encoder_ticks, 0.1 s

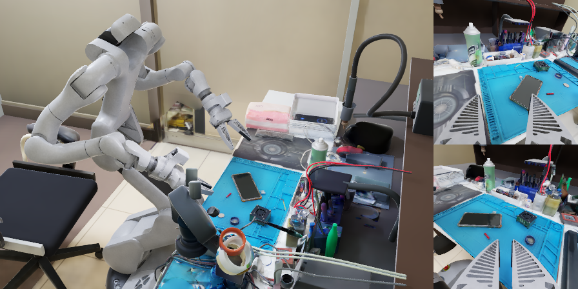R joints -116 -24 19 -154 11 -50 29, 392 -183 102, 71 41 -58, 54 -84 6, 25. L joints 109 16 -10 -158 -18 62 -14, 413 134 114, 75 -38 -54, -40 -91 10, 100. Camera 887 -1467 1244, -28 78 -56, 94 34 0
726,1777,2266,291,2176,1482,2377,25,3287,2228,1939,251,1841,2750,1885,100

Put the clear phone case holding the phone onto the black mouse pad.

804,1702,2236,346,2189,1457,2428,25,3191,2301,1984,296,1830,2802,1867,102
